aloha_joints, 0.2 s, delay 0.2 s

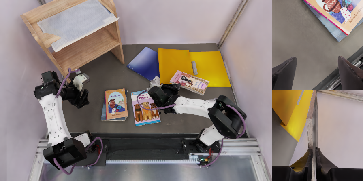R joints 51 87 43 -6 68 -46, 309 -192 151, 87 -40 -30, 30 -7 95, 5. L joints 24 62 67 -77 36 61, 207 315 210, 45 -44 -77, -69 -72 1, 62. Camera -166 12 954, 48 4 -87, 0 -100 -4
[0.418, 1.088, 1.178, -1.350, 0.635, 1.073, 0.69, 0.890, 1.522, 0.758, -0.098, 1.194, -0.801, 0.05]

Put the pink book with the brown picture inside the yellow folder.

[0.418, 1.088, 1.178, -1.350, 0.635, 1.073, 0.69, 0.691, 1.623, 0.901, -0.035, 1.122, -0.861, 0.00]
